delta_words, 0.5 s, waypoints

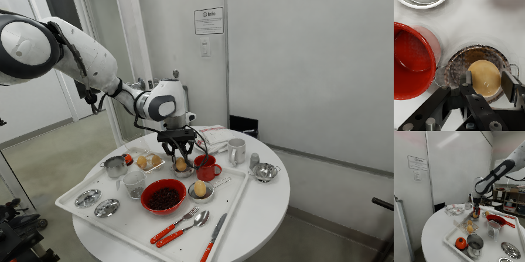R -119 516 746, -1 100 -3, -100 -1 1, 38. Camera 598, -4 46 89, 100 9 0

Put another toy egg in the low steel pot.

R right 10 down 16 away 13 tipaway 2 open 17
